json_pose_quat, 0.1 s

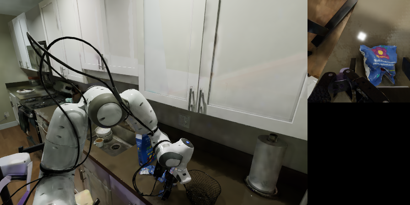R 461 -10 24, -23 20 -95, 73 68 -3, 74. Camera 43 -509 759, 54 78 -31, 82 -57 0
{"arm": {"position": [0.461, -0.010, 0.024], "rotation": [0.148, -0.394, -0.906, -0.047], "gripper": 0.074}}

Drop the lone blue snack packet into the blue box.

{"arm": {"position": [0.468, -0.013, 0.017], "rotation": [0.150, -0.383, -0.911, -0.044], "gripper": 0.035}}
